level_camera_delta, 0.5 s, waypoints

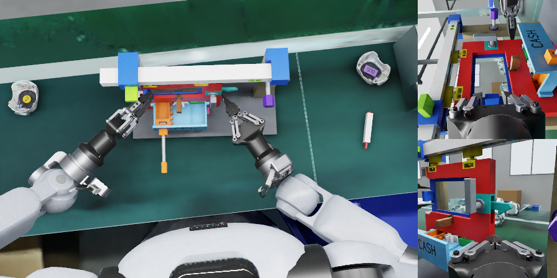R 36 1139 294, -55 9 83, 83 -3 56, 0. L -136 1073 278, 69 0 72, 1 100 0, 36. Camera 1273, 0 99 17, 100 0 0

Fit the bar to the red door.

R532496455500500500500 L488502454501507497501
